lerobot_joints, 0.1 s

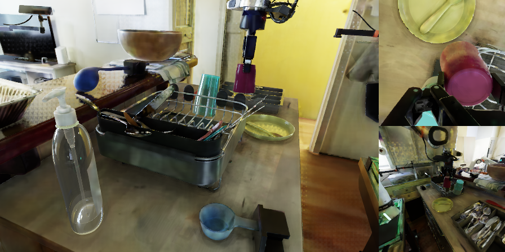R joints 9 0 -27 -120 6 117 -34, 511 -145 219, -2 10 -99, -23 97 10, 57. Camera 386 601 373, 35 -83 -44, -92 -40 3
{"j1.pos": 8.9, "j2.pos": -0.5, "j3.pos": -26.9, "j4.pos": -119.9, "j5.pos": 5.8, "j6.pos": 117.1, "j7.pos": -34.4, "grip.pos": 68}

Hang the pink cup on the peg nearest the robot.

{"j1.pos": 8.3, "j2.pos": -1.3, "j3.pos": -27.4, "j4.pos": -120.9, "j5.pos": 4.8, "j6.pos": 120.0, "j7.pos": -37.3, "grip.pos": 19}
